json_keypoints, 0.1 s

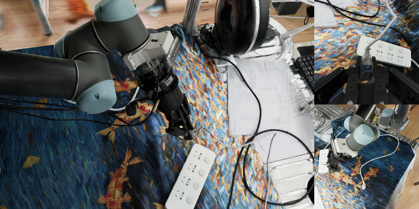R 686 -41 110, 41 -49 -77, -49 -83 27, 24. Camera 484 -273 809, 18 42 -89, 97 -24 8
{"arm": {"points": [636.8, 17.8, 201.8, 696.9, -22.8, 103.7, 675.3, -59.5, 115.6]}}

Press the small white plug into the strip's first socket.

{"arm": {"points": [605.2, -4.5, 182.0, 673.7, -77.6, 115.2, 658.9, -91.3, 118.1]}}
